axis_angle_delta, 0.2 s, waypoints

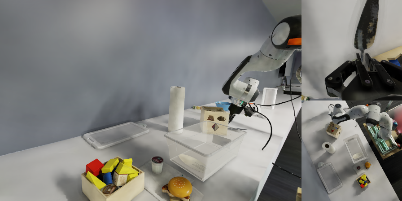R 490 -434 17, 35 2 -94, -6 100 0, 20. Camera 135 594 359, 72 -67 -19, -67 -74 3

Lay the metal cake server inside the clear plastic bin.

position: -0.7 -0.7 3.0; rotation: 0.03 0.13 -0.99 0.1; gripper: 0.0
